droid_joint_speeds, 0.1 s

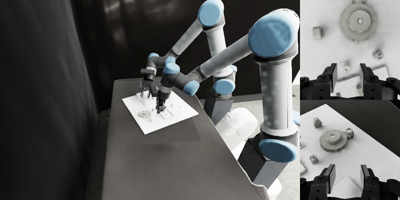R joints -212 -68 122 -135 -41 -101, 566 -222 75, 32 70 -64, 91 -41 0, 34. L joints -228 -67 114 -150 -86 -49, 505 -81 62, 20 -12 -97, 1 -99 13, 30. Camera 672 709 696, -12 -81 -57, -99 15 -1

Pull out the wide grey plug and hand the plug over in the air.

[0.00, 0.00, 0.00, 0.00, 0.00, 0.00, 0.60, -0.04, 0.02, -0.30, 0.64, -0.12, -0.49, 0.64]
